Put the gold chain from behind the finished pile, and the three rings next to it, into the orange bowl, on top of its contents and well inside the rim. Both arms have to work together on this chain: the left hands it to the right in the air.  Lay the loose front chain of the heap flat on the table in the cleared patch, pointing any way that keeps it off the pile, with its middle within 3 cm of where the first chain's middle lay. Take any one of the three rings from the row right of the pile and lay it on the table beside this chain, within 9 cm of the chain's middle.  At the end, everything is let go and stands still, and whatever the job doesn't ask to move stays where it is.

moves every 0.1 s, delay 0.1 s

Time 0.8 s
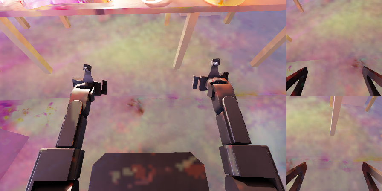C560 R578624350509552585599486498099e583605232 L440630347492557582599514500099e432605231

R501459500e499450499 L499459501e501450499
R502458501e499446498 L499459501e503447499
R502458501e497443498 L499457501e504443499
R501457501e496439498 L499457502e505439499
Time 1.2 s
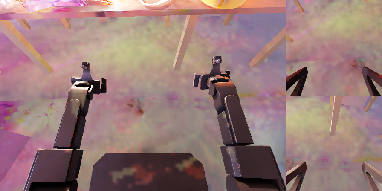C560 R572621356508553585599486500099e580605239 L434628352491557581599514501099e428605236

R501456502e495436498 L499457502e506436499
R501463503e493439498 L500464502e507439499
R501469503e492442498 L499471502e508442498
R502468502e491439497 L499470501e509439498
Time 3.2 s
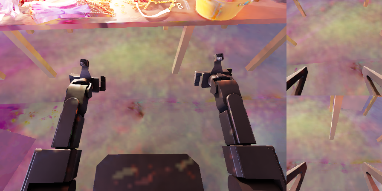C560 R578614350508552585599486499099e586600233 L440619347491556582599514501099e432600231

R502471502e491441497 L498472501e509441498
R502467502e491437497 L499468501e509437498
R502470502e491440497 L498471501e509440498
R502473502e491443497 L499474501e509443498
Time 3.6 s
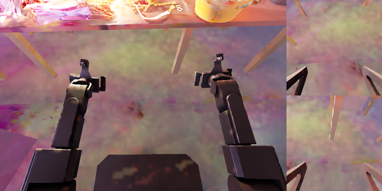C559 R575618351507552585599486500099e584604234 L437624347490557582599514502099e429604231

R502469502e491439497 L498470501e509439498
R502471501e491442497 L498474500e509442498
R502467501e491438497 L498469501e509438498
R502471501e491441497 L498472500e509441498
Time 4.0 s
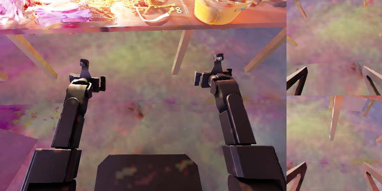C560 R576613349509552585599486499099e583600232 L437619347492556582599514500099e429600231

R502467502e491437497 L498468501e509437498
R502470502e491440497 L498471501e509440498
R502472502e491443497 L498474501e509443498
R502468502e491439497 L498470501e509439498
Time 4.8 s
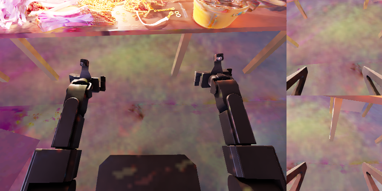C559 R573617355507552585599486501099e582603238 L435623350490557582599514502099e428604234

R502470502e491440497 L498471501e509440498
R502472502e491443497 L499474501e509443498
R502469502e491439497 L498470501e509439498
R502471501e491442497 L498473500e509442498
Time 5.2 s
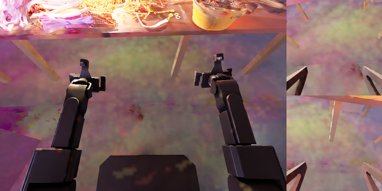C560 R576619350508552585599486499099e584606233 L438625347492556582599514500099e429606231

R502467501e491438497 L498469501e509438498
R502471501e491441497 L498472501e509441498
R502467502e491437497 L499468501e509437498
R502470502e491440497 L498471501e509440498
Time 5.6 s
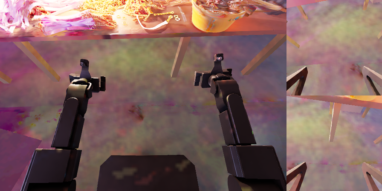C560 R575615350508552585599486499099e583602233 L437621347491557582599514501099e429602231

R502473502e491443497 L498474501e509443498
R502469502e491439497 L498470501e509439498
R502471501e491442497 L499474500e509442498
R502468501e491438497 L499469500e509438498
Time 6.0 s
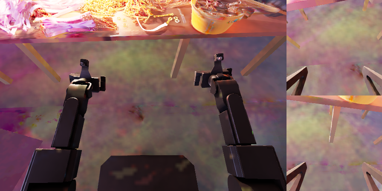C559 R574617353509552585599486498099e581604235 L436623351492556582599514500099e427604235

R502471501e491441497 L498472500e509441498
R502467502e491437497 L498468501e509437498
R503470502e491440497 L498471501e509440498
R502473502e491443497 L498474501e509443498
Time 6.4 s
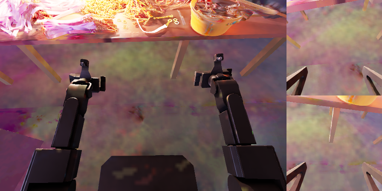C560 R576617351508552585599486499099e583604234 L438623348491557582599514501099e429604232

R502468502e491439497 L498470501e509439498
R501471501e491442497 L498474500e509442498
R502468501e491438497 L499469501e509438498
R502471501e491441497 L498472500e509441498
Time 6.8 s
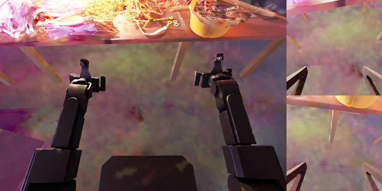C560 R574618345509552585599486498099e580605228 L435624343492556582599514500099e426605227

R502469502e491439497 L498470501e509439498
R502472502e491442497 L498473501e509442498
R502475502e491445497 L498476501e509445498
R502478501e491448497 L498479500e509448498
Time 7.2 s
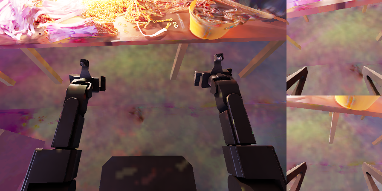C560 R575616352509552585599486499099e582603235 L437622350492556582599514500099e428603234

R502481501e492451497 L499483500e509451498
R502484500e493453497 L499483499e508453498
R502484499e493456497 L499484499e508456498
R501484499e493459497 L500483499e508459498
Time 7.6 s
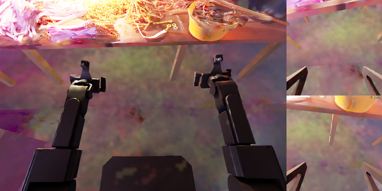C560 R578625352508551586599485499099e586610234 L439632349491556582599515501099e432611232

R500483500e493462498 L500484499e508462498
R500484500e493465498 L501484499e507465498
R501483500e494468498 L500484499e505467499
R501483500e496470498 L500485499e504470499
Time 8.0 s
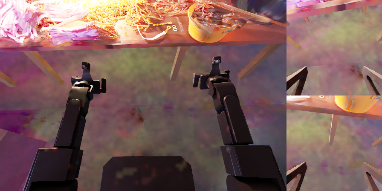C560 R578626350509551586599485499099e585609232 L440632347492556582599515500099e432609231

R501483500e497473499 L500485499e503473499
R500484500e497476499 L501485499e503476499
R500484500e498478499 L500484499e502478499
R500484500e499481499 L500484499e501481499
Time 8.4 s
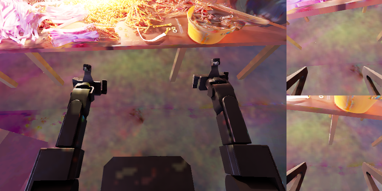C560 R577625352508551586599485499099e583606234 L438632348491556582599515501099e432606231

R500486500e500484499 L500487499e500484499
R500488500e500487499 L500490499e500487499
R500491500e500490499 L501493499e500490499
R500494500 L501496499
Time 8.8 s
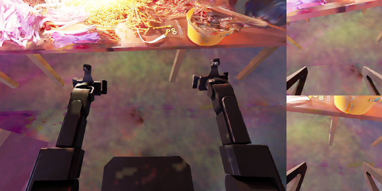C560 R573630350508551586599485499099e579610231 L435637346491556582599514501099e429611229

R500496500 L501498500
hold
hold
R497495496501494501460 L507497498498506502460
R495491492502489503460 L513495497496512504460
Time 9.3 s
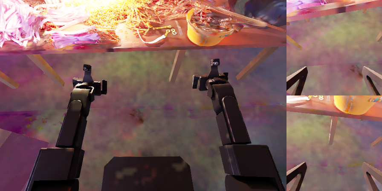C559 R577625354507552585599486500092e584605235 L440632351492558581599515499093e432605235

R497484484503482503460 L521490496494520508460
R498480478504477504473 L523486495492524510460
R500477477505476503489 L527482497493526510476
R499477477505475504500 L529477502494527510492
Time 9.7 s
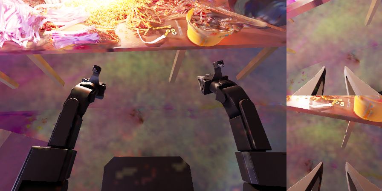C559 R572620348478548585596494528038e595601231 L449632346508569572593521469029e424602237

R496478478504475505500 L529479501493527510500
R498480478503475504500 L528481500493526510500
R496482478503475504500 L528483499492526510500
R497486479502475504500 L529484499492526510500
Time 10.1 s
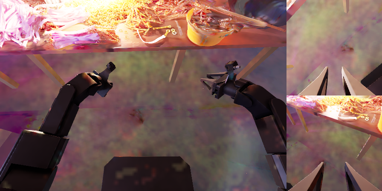C559 R568610338443539572578499562037e611592229 L463627343523580555570525433025e417596248

R494485480502475505500 L527485500492526510500
R495483483502475505500 L526488499490526510500
R495483482502475505500 L524490499490525510500
R496484482502475506500 L526490500490525510500
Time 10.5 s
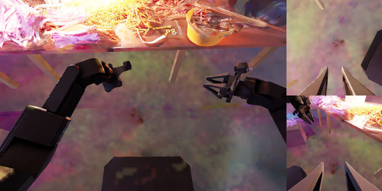C559 R563603327417530546549501587037e621583234 L475622340529590532535521409025e416589264

R496483483502476506500 L529491498490525509500
R496484485501477505500 L533491498490525509500e511463554
R497486488501481504500e507483526 L526493499491521508500e508459550
R498489491501485503500e505486522 L515494501494519510500
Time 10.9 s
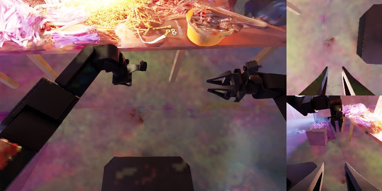C559 R559595319403520514514500599037e624578244 L488618337526596508498509400025e420579282

R500492490500488502500 L510497500494512507500
R499493495500491502500 L513499499495509504500e510474525
R500497497500495501500e508485509 L508499501498505502500e503479517
R503498499 L497497505500502503500
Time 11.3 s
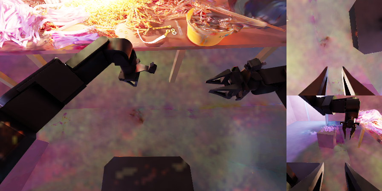C559 R558592315401516499499500600037e625574251 L493616336519598497480501402025e424569293

R503499499 L495499504
R500498499 L495500503
R500498499 L496498503
R500498499 L496498503
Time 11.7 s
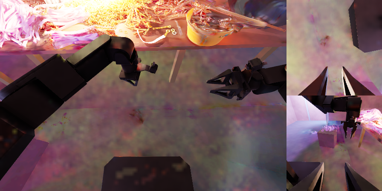C559 R559593315401516499498500600037e627572251 L493616336517598497479501402025e424567295

R501498500 L496498503
R501498500 L497499502
hold
hold
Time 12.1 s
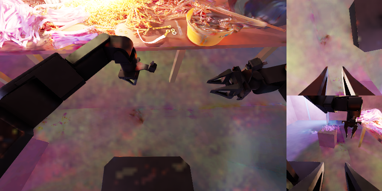C559 R559592315401517498498500600037e627572252 L492616337517599497479501402025e424566295

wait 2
B505501502
B510502504
B514503506
B518504506
